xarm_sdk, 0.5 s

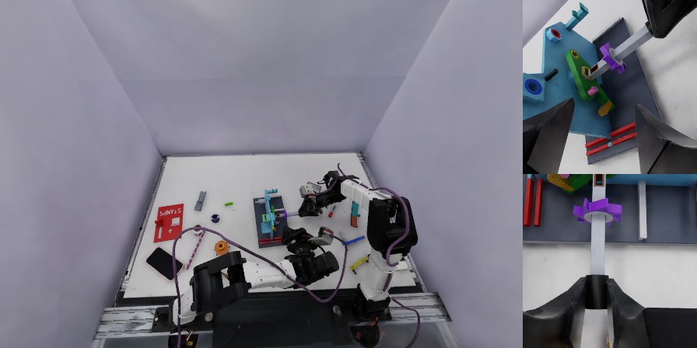R 353 -145 81, -8 85 -52, 100 9 0, 20. L 254 -88 119, 97 -1 -23, -16 -74 -66, 60. Camera -55 41 878, 62 -2 -79, -4 -100 0
right.set_servo_cartesian([352.6, -144.7, 80.6, -179.6, -58.8, 94.7])
right.set_gripper_position(178)
left.set_servo_cartesian([253.8, -87.9, 119.0, -109.0, -46.1, -76.8])
left.set_gripper_position(534)

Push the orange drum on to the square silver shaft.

right.set_servo_cartesian([356.0, -146.2, 85.1, -180.4, -59.7, 95.7])
right.set_gripper_position(62)
left.set_servo_cartesian([253.8, -88.0, 119.0, -109.0, -46.1, -76.8])
left.set_gripper_position(541)
